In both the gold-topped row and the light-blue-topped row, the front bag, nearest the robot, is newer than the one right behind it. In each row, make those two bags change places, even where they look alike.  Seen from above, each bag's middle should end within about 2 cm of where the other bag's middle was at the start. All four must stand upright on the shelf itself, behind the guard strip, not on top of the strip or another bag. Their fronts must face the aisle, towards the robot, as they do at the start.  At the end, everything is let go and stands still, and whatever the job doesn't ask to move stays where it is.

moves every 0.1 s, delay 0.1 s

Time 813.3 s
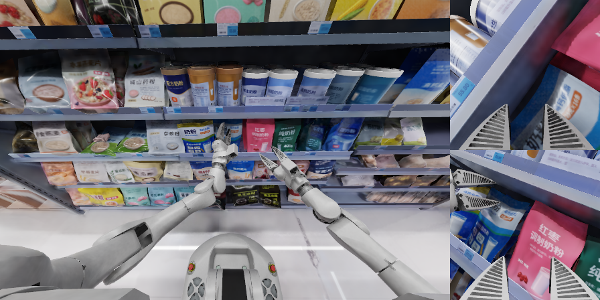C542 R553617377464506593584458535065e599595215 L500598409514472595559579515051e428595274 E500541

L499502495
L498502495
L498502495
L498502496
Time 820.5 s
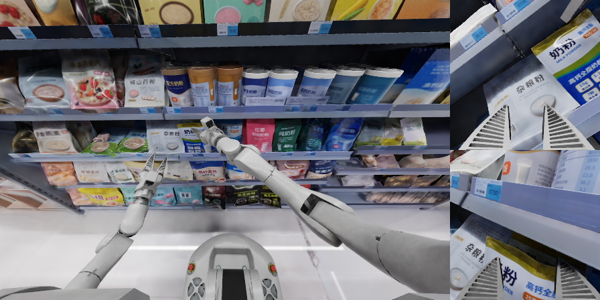C542 R459595411445514583579478556081e561598277 L407624376495491600582557509051e405589219 E500541

R496494512
R496495511
R497496510
R497496510
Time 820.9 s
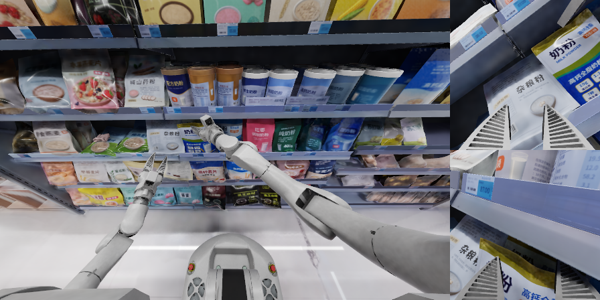C542 R458595415446514583579478556081e559596280 L407624376495491600582557509051e405589219 E500541

R497496509
R497496507
R497497506
R497498506
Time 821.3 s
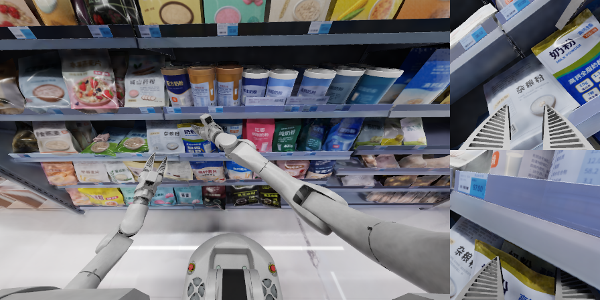C542 R457595419446514583580478556081e557594282 L407624376495491600582557509051e405589219 E500541

R497499505
R497499504
R498498502
R498499501500499500500
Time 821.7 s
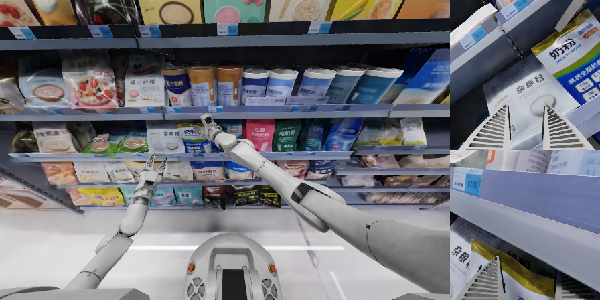C542 R457596421446514583580478556081e556594283 L407624376495491600582557509051e405589219 E500541

R498500500
R499501500499500500500
R499502500
R499502500
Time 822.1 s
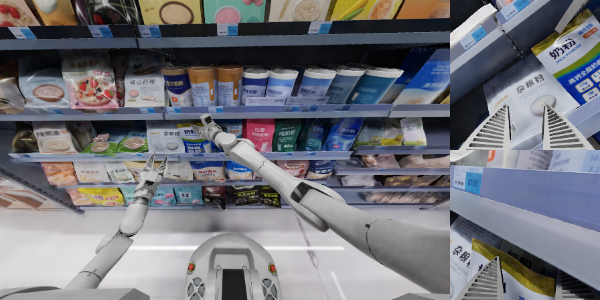C542 R456596421445515582579478557082e555593283 L407624376495491600582557509051e405589219 E500541

R500501501499500500500
R500501500
R500502500
R501502500
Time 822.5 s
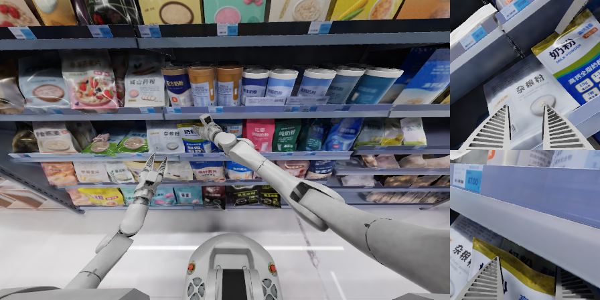C542 R456597421445516582579478557082e555593283 L407624376495491600582557509051e405589219 E500541

R501503500499500500500
R501504500
R500505500
R501505500498500499500
R501505500
R501506499
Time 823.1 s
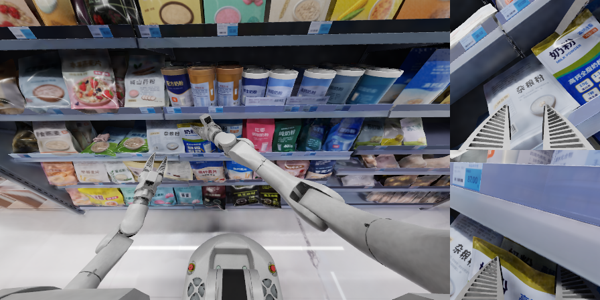C542 R456597421445517582579479557082e555593284 L407624376495491600582557509051e405589219 E500541

R501505499
R501505500
R500505499
R500505499
R501505500
R501505500
R501505500
R501505500
R501507499
R501509498
R501508495499502499500
R501507492500503498500
R500506487500505496500
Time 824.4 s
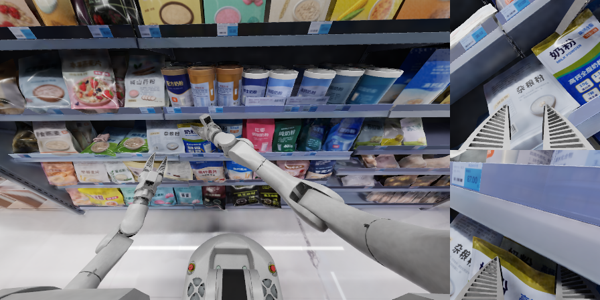C542 R456597420447517583580478556082e554593283 L407623376495491600582557509051e405589219 E500541

R499506484500506495500
R498506482500507495500
R498506483501506496500
R498506483501505496495
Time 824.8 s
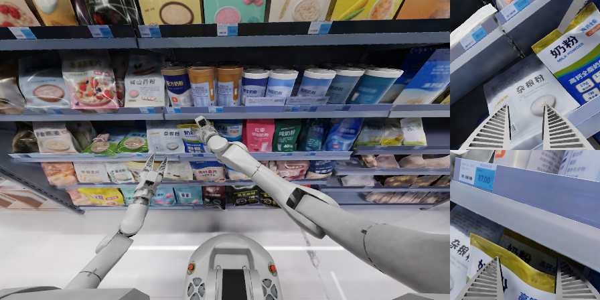C542 R457597416456518588584473547082e552595279 L407623376495491600582557509051e405589219 E500541

R499506483501506495495
R498506482500506495500
R497505483500505496500
R498505483501505496500
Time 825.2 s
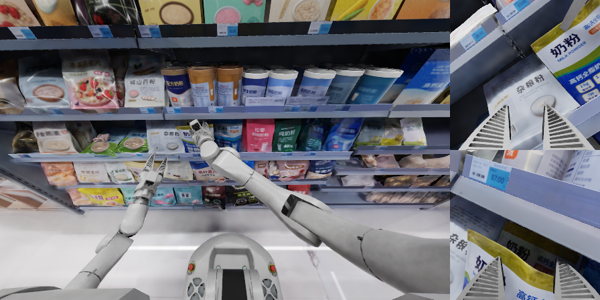C542 R457597410465518592586466539078e547597275 L407623376495491600582557509051e405589219 E500541

R499506482501505495500
R499506482501505495500
R499505485501504495500
R500505485502503494495
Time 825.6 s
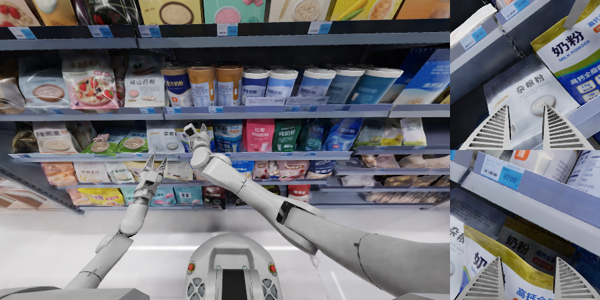C542 R457598404474518595586460531078e544598271 L407623376495491600582557509051e405589219 E500541

R501505484502503494495
R501505484502503494500
R500504488501502495500
R499502491501498492500
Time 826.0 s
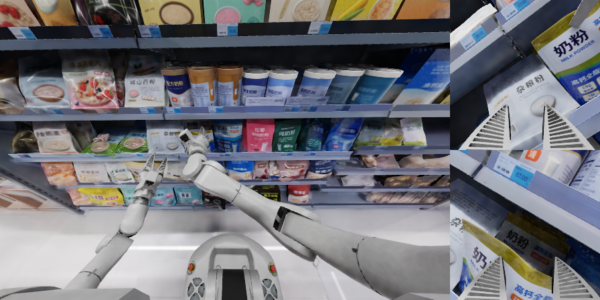C542 R458600399479517596584452526073e542598268 L407623376495491600582557509051e405589219 E500541

R498499493501496488500
R498497498500492486500
R498493503499489487500
R499495505497487489494
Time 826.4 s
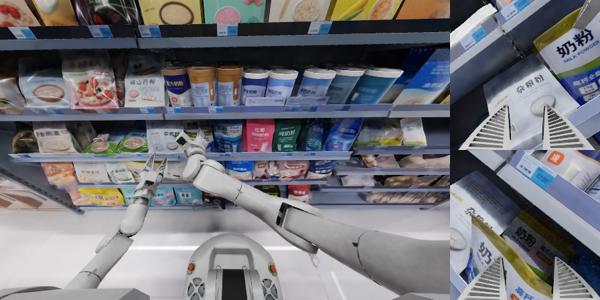C542 R456601395474522594572440534073e546597273 L407623376495491600582557509051e405589219 E500541

R499497504495487491494
R499497503494486492494
R498498503494486492500
R499498503494486492494
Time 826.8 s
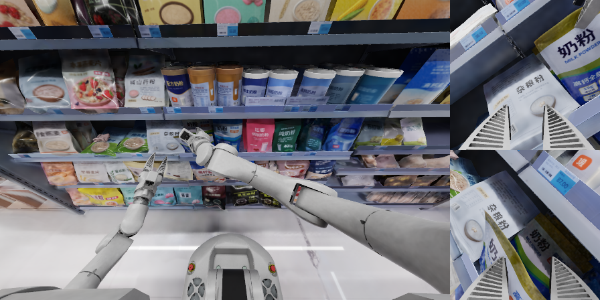C542 R454602395459534585556436553065e556591286 L407623376495491600582557509051e405589219 E500541

R499498503494486492500
R499497503494486492494
R497496503494485492500
R497496504494486493492
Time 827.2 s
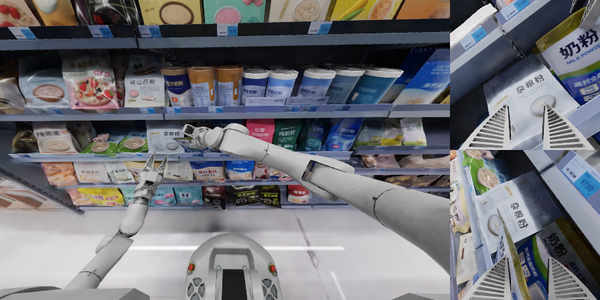C542 R452604394447548570535437569056e566581298 L407623376495491600582557509051e405589219 E500541

R498496504494486493494
R497497502493486493491
R498496503493487493495
R498494504497492496500
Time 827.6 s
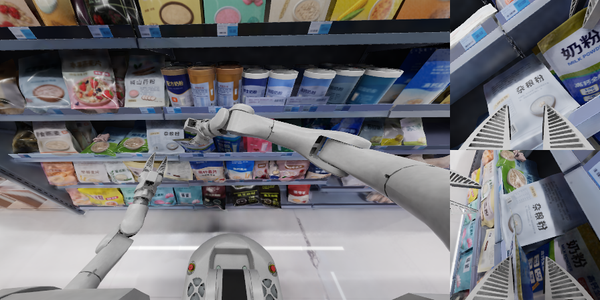C542 R450606393441561552514444582045e571567308 L407623376495491600582557509051e405589219 E500541

R498494502497493496493
R496500497495491495493
R496497500496491496500
R496496499498494498485
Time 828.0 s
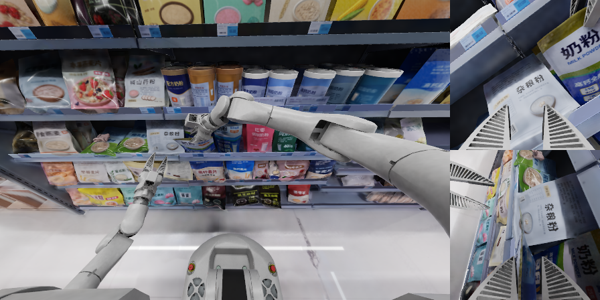C542 R450607393440569541500449586036e570559312 L407623376495491600582557509051e405589219 E500541

R497497498499496499485
R497500497499497499494
R498500497
R498500497499498499500
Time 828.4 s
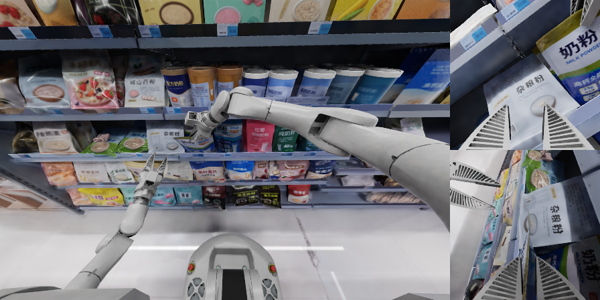C542 R450607392440571537495451587020e569556314 L407623376495491600582557509051e405589219 E500541

R498500497
R498499497500498500480
R498500496500498500480
R498501496500499500492
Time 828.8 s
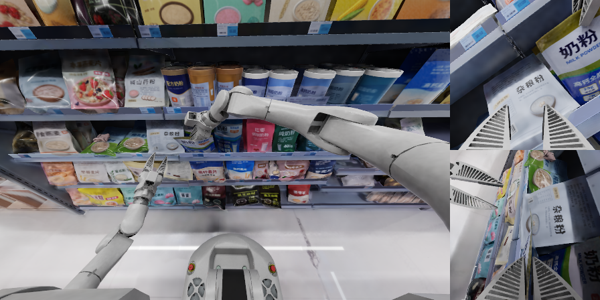C542 R450607392440572535494452587008e569555314 L407623376495491600582557509051e405589219 E500541

R498501496500499500494
R498501496500499501494
R499501496500499501494
R499502496
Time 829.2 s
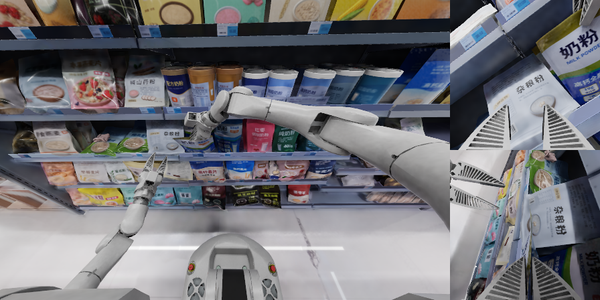C542 R450607391440572535493452587007e569555314 L407623376495491600582557509051e405589219 E500541

R498502496
R498502496
R499501497
R499501497
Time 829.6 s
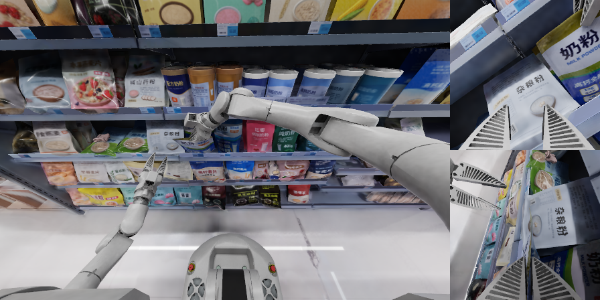C542 R449608390439572535493452587007e570556313 L407623376495491600582557509051e405589219 E500541

R499501498
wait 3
R500490495
R500480490
R499469487
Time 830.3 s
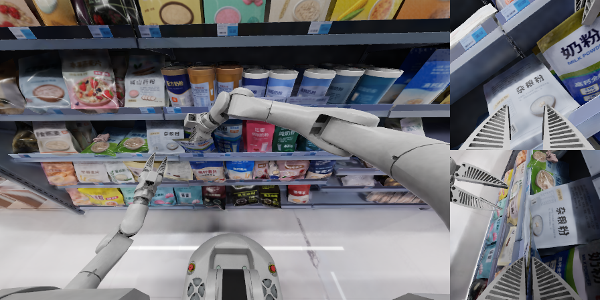C542 R450607388440572535493452587007e570555314 L407623376495491600582557509051e405589219 E500541

R498464486
R499465485497500500494
R499467484494500500494
R498471483490500501494
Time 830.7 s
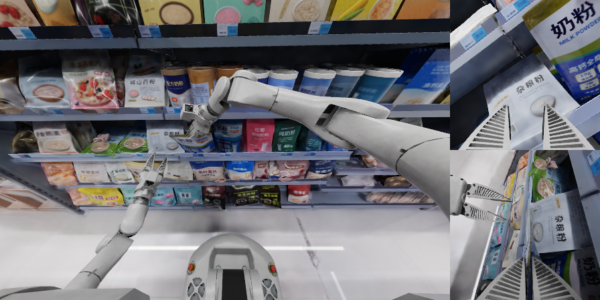C542 R450596382440574531493456590007e570550315 L407623376495491600582557509051e405589219 E500541

R498476482487500501494
R499485491492500501494
R498491499
R498495501
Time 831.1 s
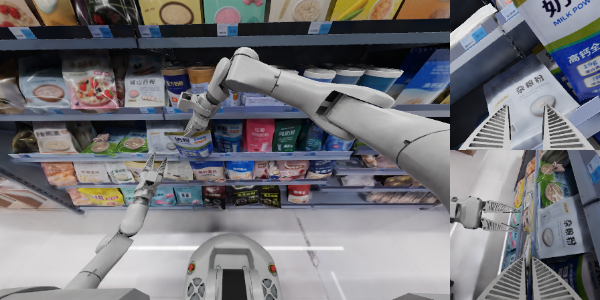C542 R450589376440577521493468595007e568545317 L407623376495491600582557509051e405589219 E500541

R498495501
R498495501
R498495501
R499497501
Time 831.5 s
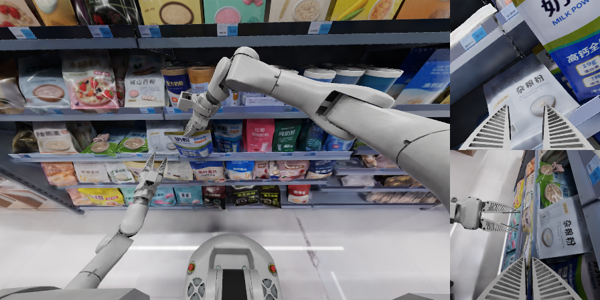C542 R450589376439577521493468595007e568545317 L407623376495491600582557509051e405589219 E500541

R499497501
R499498501
hold
hold
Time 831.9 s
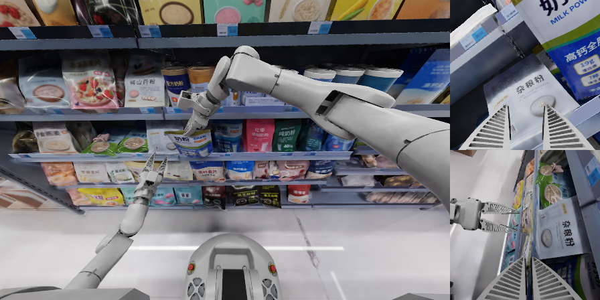C542 R450588376439576521493468595007e568545317 L407623376495491600582557509051e405589219 E500541

hold
R505503501500499499494e503498500
R519512503500498497494e515494500
R540525507499497495494e532490498
R560532509498497495494e547486495
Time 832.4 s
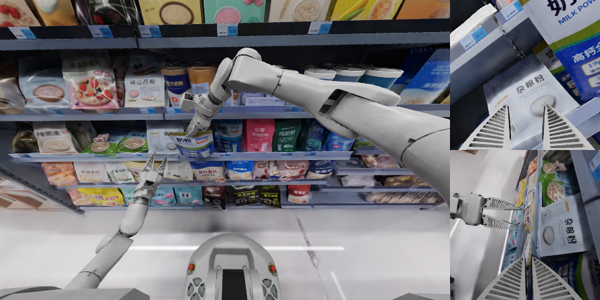C542 R454592376441578519490469594007e572543317 L407623376495491600582557509051e405589219 E500541

R577532509496497496494e558483489
R588529505494499497494e564480482
R591522499492501501494e565480474
R586512493492502505494e562482467
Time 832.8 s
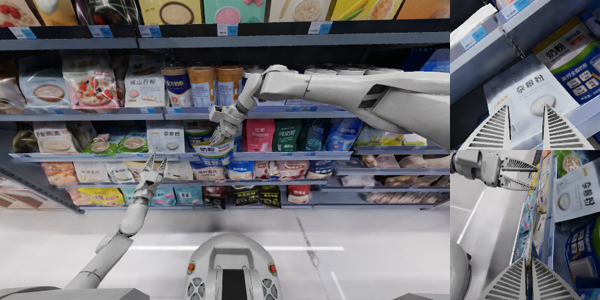C542 R484607376444582510484477596007e594537311 L407623376495491600582557509051e405589219 E500541

R577503490493504508494e556485464
R561495489494505509494e545489464
R544492490495504508494e532493471
R526493493497503506494e519496481
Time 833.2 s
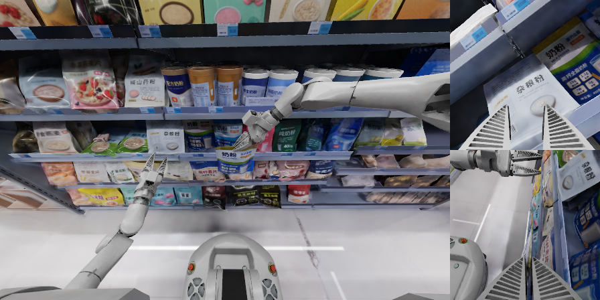C542 R511610371437577504490487599007e613532299 L407623376495491600582557509051e405589219 E500541

R511496497499501503494e509498491
R502498499
R500500498
R501502498
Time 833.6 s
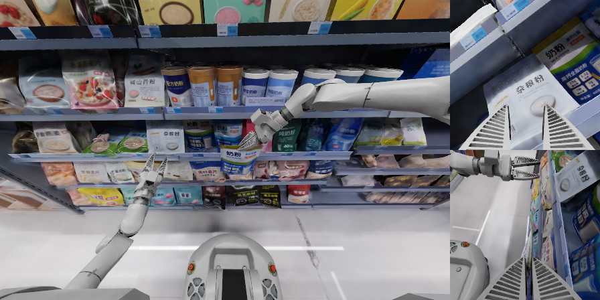C542 R516608370434575504492487599007e617531295 L407623376495491600582557509051e405589219 E500541

R501502498
R501502498
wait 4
L511502508499503499500e499501507
L539508527497513498500e492499527
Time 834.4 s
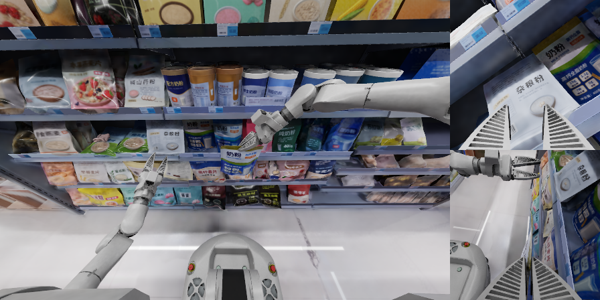C542 R516608370434575504492488599007e617532295 L408624377496492600582557508051e404589221 E500541

L565512543493524498500e483494550
L571507548492530500500e478486564
L558501541492529503500e478479565
L534495530494523505500e481476554
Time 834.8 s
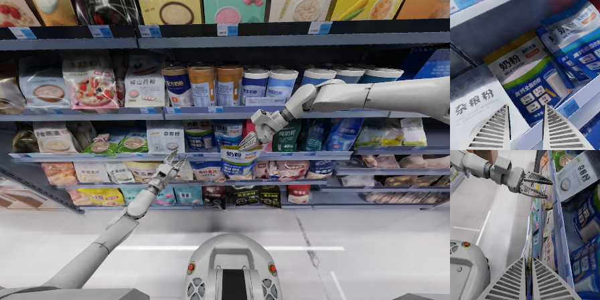C542 R516608370434575504492488599007e617532295 L435632390530504595580553473051e399587237 E500541

L513491519497514504500e487480535
L501491510500505502500e494490516
L499495504
hold
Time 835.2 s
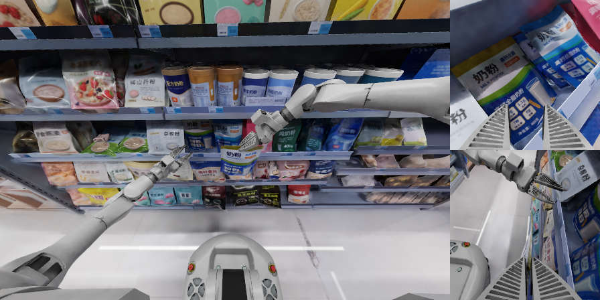C542 R516608370434575504492488599007e617532295 L441630396545509589572555458051e394580251 E500541

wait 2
L503488513501500500508
L506477526501500501508
L507470534502500501512
L508469534502500500509
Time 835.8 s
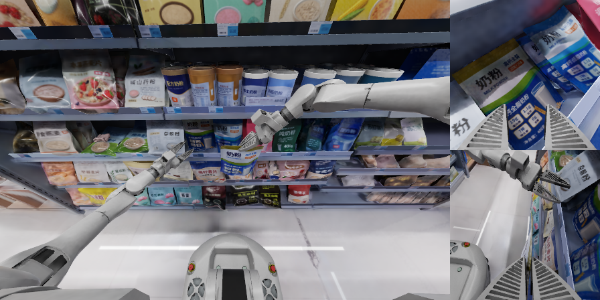C542 R516608370434575504492488599007e617532295 L442625403545509589572556458059e395580254 E500541

L508469534502500500512
L507470534502500500508
L507469534502500500511
L506470535501500501508
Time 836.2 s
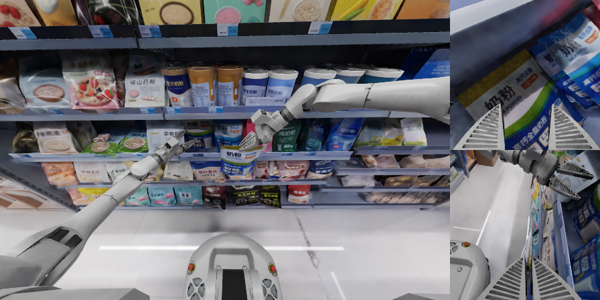C542 R516608370434575504492488599007e617532295 L446613415546506589571557459073e396579262 E500541

L505479527501500501509
L503486519501500500506
L503494514
L503493514
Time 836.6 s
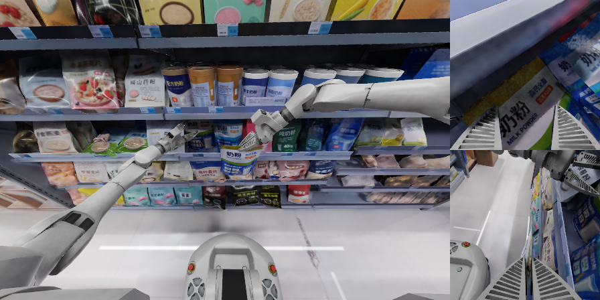C542 R516608370434575504492488599007e617532295 L447606425546505589571558460082e398577269 E500541

L502495511
L502498512
L503501513
L504500514
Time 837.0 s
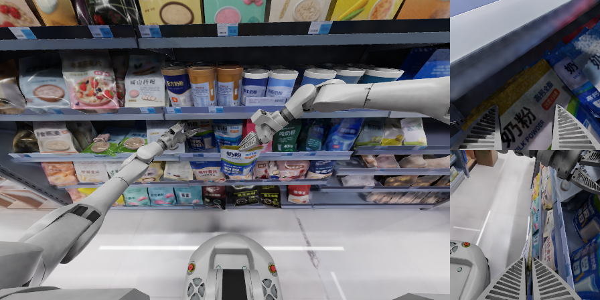C542 R516608370434575504492488599007e617532295 L448604429546505589571558460082e400577273 E500541

L504498512
L504498510
L503499509
L503500509
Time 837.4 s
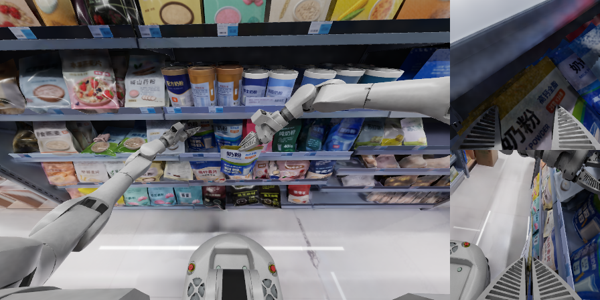C542 R516608370434575504492488599007e617532295 L449604434545505589571557460082e402576278 E500541

L504499508
L504499507
L503500506
L503502505
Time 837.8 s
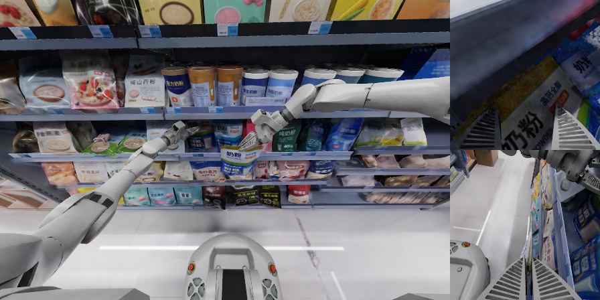C542 R516608370434575504492488599007e617532295 L450604437545505589572557460082e404576281 E500541

L503502505
L503502504
L502501503
L502502501499501501500
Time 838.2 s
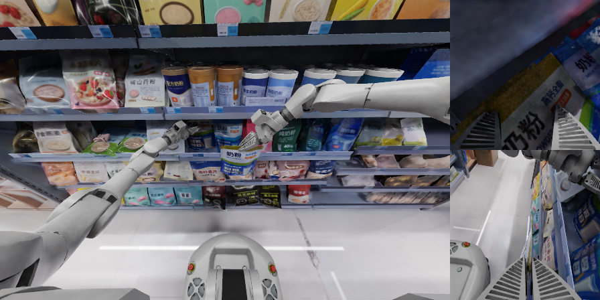C542 R516608370434575504492488599007e617532295 L450605439545505589572557460082e406575283 E500541

L502504500
L501504500498500501500
L500505500
L501505500
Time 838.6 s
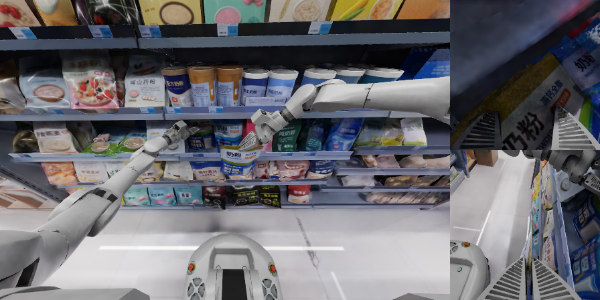C542 R516608370434575504492488599007e617532295 L451605439546506589571558459082e406575284 E500541

L500506500
L501505500
L501503499499500501500
L501504499
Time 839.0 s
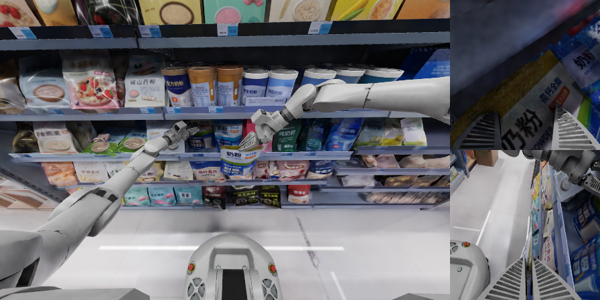C542 R516608370434575504492488599007e617532295 L450606439545507589571557459082e406575284 E500541

L501506499
L500507499498500501500
L500507499
L500507499
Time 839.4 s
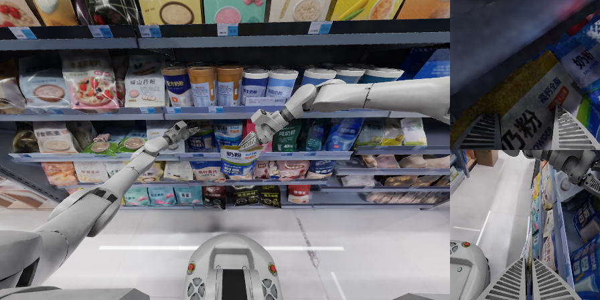C542 R516608370434575504492488599007e617532295 L451606439545508589571557459082e406575284 E500541

L500508499
L500508499
L500507499
L500506499
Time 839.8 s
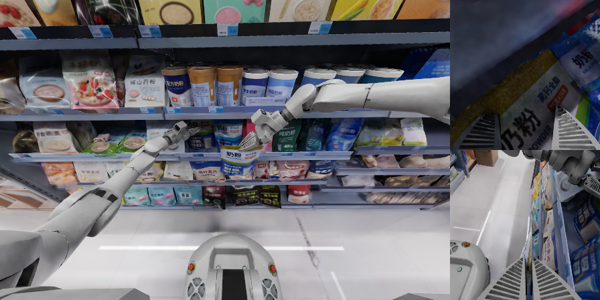C542 R516608370434575504492488599007e617532295 L451607439546508589571557458083e406575284 E500541

L500506499
L500506500
L500506500
L500505499
L500505499
L500505499
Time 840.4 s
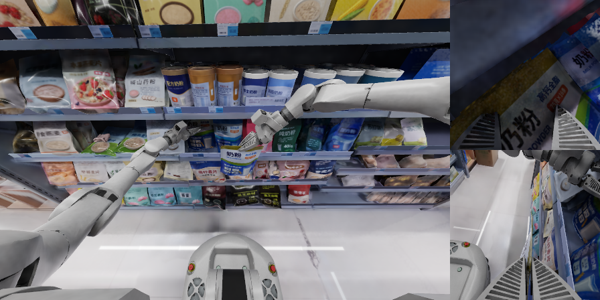C542 R516608370434575504492488599007e617532295 L451607439545508589571557458083e406575284 E500541

L500507498498500501500
L500509497498499501500
L500508494497497500500
L499507492497495500500
L498507487496492500500
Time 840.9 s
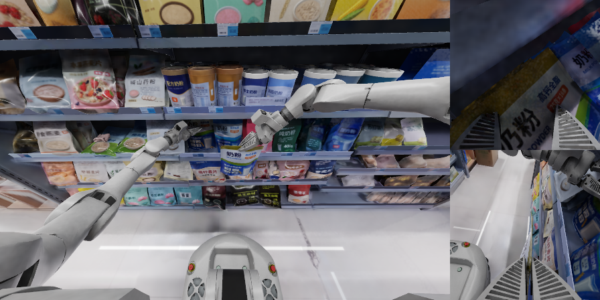C542 R516608370434575504492488599007e617532295 L451607439543509590572557460083e405576281 E500541

L497506484495490500500
L498507482494489499500
L498508487495493499500
L499508487495492499494
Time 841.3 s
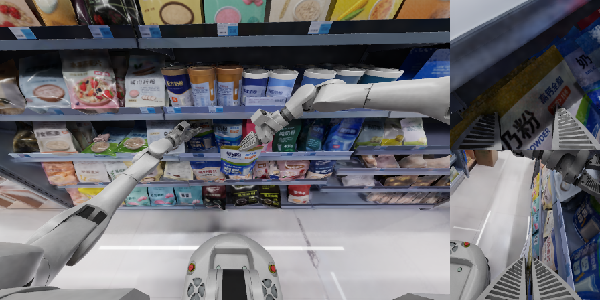C542 R516608370434575504492488599007e617532295 L450606434531513594577555467083e402580272 E500541

L497506486495489499494
L499506483494489499500
L499507482494489499500
L499507482495489499500
